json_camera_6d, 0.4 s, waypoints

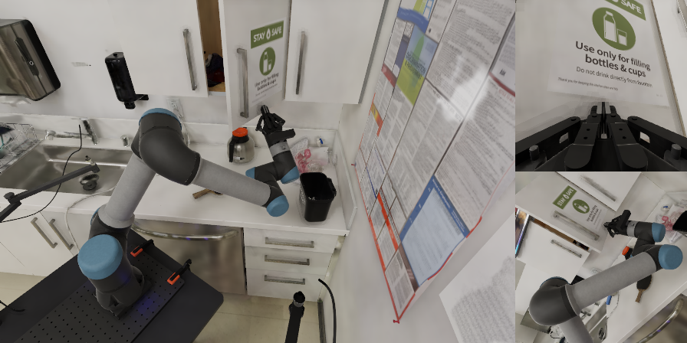R 28 -243 1072, -33 -92 20, 91 -26 32, 1. Camera 1001, 0 -77 -64
{"arm": {"position": [0.028, -0.243, 1.072], "rotation": [0.244, -0.293, -0.925, 0.912, -0.256, 0.321], "gripper": 0.001}}

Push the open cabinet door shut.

{"arm": {"position": [-0.002, -0.257, 1.085], "rotation": [0.202, -0.284, -0.938, 0.939, -0.217, 0.268], "gripper": 0.000}}
